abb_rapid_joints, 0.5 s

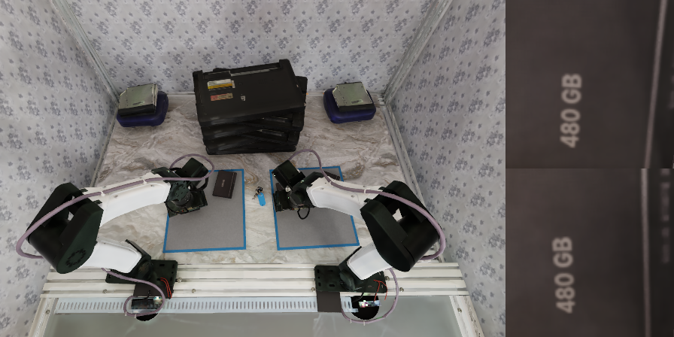R joints 39 89 42 -28 8 27, 236 -143 16, 28 4 -96, 19 -98 1, 67. L joints -35 83 39 -40 -8 -54, 208 197 24, 18 7 -98, 37 -93 0, 67. Camera -121 -32 853, 50 2 -87, 3 -100 -1
T_ROB_R: MoveAbsJ [39.2,88.9,41.9,-28.4,8.2,27.4], vmax, fine, tool0;
T_ROB_R: g_MoveTo 67.5;
T_ROB_L: MoveAbsJ [-34.9,82.7,39.5,-39.9,-8.5,-54.0], vmax, fine, tool0;
T_ROB_L: g_MoveTo 67.2;

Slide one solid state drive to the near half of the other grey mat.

T_ROB_R: MoveAbsJ [47.2,77.2,33.6,-36.2,8.8,42.6], vmax, fine, tool0;
T_ROB_R: g_MoveTo 65.4;
T_ROB_L: MoveAbsJ [-44.6,72.5,31.9,-44.7,-6.0,-52.9], vmax, fine, tool0;
T_ROB_L: g_MoveTo 65.0;
